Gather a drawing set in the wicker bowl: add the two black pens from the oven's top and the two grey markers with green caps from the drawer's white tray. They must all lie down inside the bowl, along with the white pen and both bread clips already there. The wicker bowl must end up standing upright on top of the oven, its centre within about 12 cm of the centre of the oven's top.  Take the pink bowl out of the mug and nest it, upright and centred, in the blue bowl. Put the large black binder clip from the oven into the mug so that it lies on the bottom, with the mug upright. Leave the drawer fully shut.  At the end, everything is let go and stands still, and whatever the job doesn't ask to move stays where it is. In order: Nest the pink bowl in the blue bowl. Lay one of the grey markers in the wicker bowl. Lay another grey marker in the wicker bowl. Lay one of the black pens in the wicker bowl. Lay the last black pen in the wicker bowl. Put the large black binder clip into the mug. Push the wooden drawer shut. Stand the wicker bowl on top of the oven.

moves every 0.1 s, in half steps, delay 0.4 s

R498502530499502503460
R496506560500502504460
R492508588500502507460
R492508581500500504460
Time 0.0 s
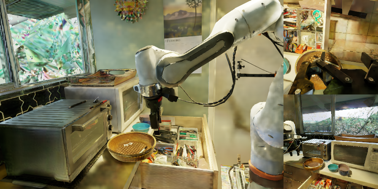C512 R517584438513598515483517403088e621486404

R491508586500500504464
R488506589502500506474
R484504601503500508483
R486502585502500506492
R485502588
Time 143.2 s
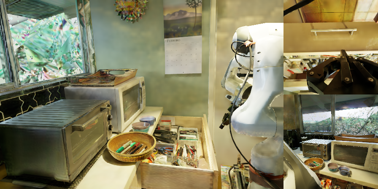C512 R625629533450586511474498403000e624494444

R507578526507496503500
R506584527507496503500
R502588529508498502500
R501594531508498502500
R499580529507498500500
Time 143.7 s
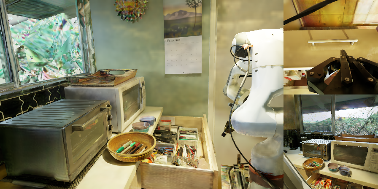C512 R628643532449585511474497403000e627499452

R495574529506496501500
R492564531507496503500
R490556533508498502500
R490550533508498502500
R492544529508498502500
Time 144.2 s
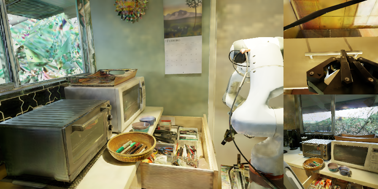C512 R627657532449586511474497403000e629506461

R494536528508498502500
R494532528508498502500
R496530527508498502500
R495530525507498500500
R495530525507498500500
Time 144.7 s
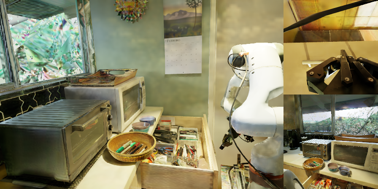C512 R625664533449585511475497403000e631511466

R496526524507498500500
R498520523508498502500
R498516523507498503500
R500512522507498503500
R500510522507498503500
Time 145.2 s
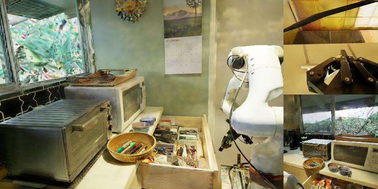C512 R624667533449586511475497403000e631513468

R500510522507498503500
R499510517506498501500
R500508512
R502506506
hold
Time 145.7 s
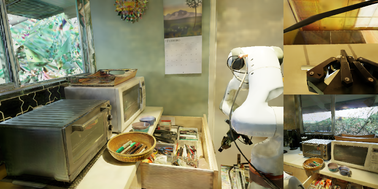C512 R624668535449585512475498403000e631515469

hold
hold
hold
hold
R499496498
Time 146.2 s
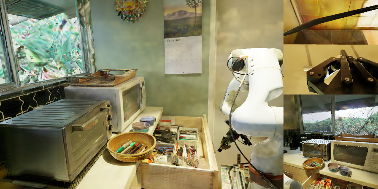C512 R624670536448585513476500403000e632516470

R499496498
R499496498
R499496498
R499496498
R499496498
R499496498
R499496498
R499496498
R498498497
R498498497
R500500496
R500500496
R487500499
R476500503
R467500507
R462500510
R455500512
R451500512
R439500516
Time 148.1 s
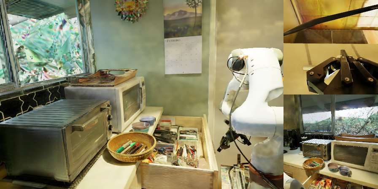C512 R622669537448585513476500403000e631516470

R426500519
R402496525
R381496529
R379496530499500506500
R373496532498500508500
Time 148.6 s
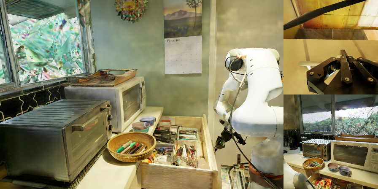C512 R615670539450586513476501403000e628516471

R372496534498500508500
R388498536500500507500
R390500540499502506500
R394504542
R403506541
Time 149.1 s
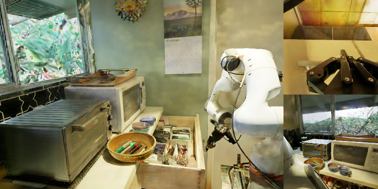C512 R599669541451586513476501403000e622516472

R401508542
R396508545
R402508544
R396508545
R390508547
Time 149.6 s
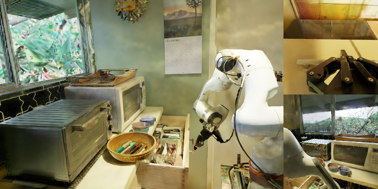C512 R582668545450586512476500403000e615517473

R396508545
R392508546
R388508548
R396510545
R392510546
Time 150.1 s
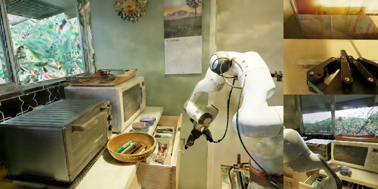C512 R567668548450586513476500403000e609520475

R390510547
R396510545
R396510545
R402510544
R411510543
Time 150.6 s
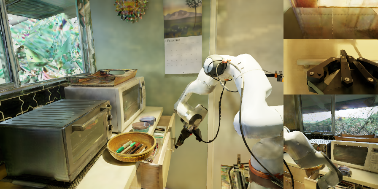C512 R551668552450586513475500403000e601524476

R427510538
R440510536
R452512533
R469514529
R474516526
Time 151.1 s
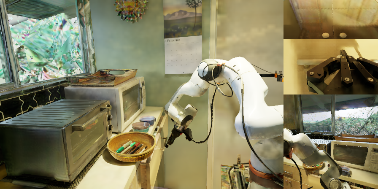C512 R535668556449585513475500403000e595528477

R477516524
R477518524
R475518523
R470516524
R466514524
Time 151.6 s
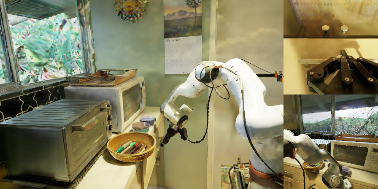C512 R529667558448585513475500403000e591530477

R467514523
R472512523
R475512521
R475510521
R476508518
